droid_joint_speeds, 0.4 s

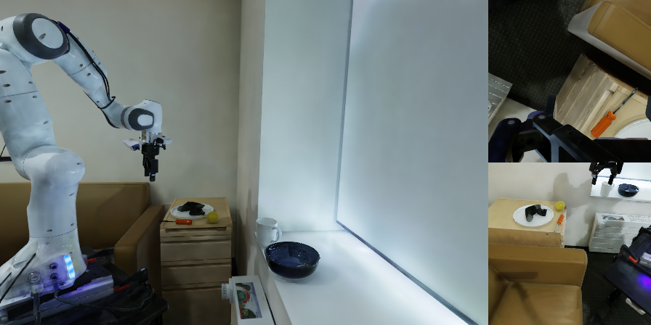R joints 5 -18 12 -147 13 130 24, 397 147 490, -1 12 -99, 29 95 11, 88. Camera -205 -846 709, 79 60 -13, 60 -80 1

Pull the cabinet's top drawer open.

[0.02, 0.22, -0.15, -0.18, 0.37, 0.52, -0.38, 0.00]
